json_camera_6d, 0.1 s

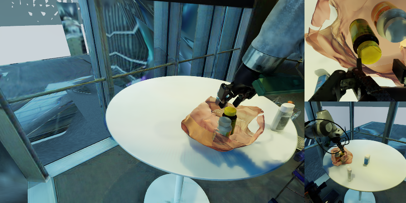R 277 11 531, -10 67 74, -98 7 -20, 54. Camera 404, -2 -88 -48
{"arm": {"position": [0.277, 0.011, 0.531], "rotation": [0.181, 0.740, -0.648, -0.978, 0.067, -0.196], "gripper": 0.054}}

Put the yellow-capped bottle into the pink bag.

{"arm": {"position": [0.292, -0.033, 0.477], "rotation": [0.198, 0.760, -0.619, -0.979, 0.118, -0.169], "gripper": 0.057}}
